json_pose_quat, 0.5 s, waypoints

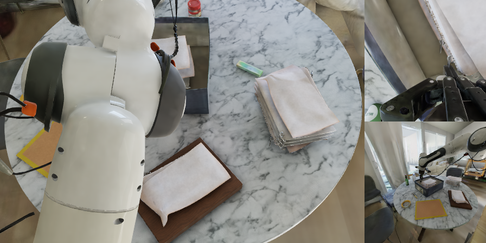R 785 78 114, 10 9 -99, -91 41 -5, 1. Camera -10 -192 869, 55 10 -83, 5 -99 -9
{"arm": {"position": [0.785, 0.078, 0.114], "rotation": [0.067, -0.543, 0.837, 0.013], "gripper": 0.001}}

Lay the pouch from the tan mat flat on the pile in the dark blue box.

{"arm": {"position": [0.789, 0.072, 0.092], "rotation": [0.059, -0.541, 0.839, 0.002], "gripper": 0.000}}
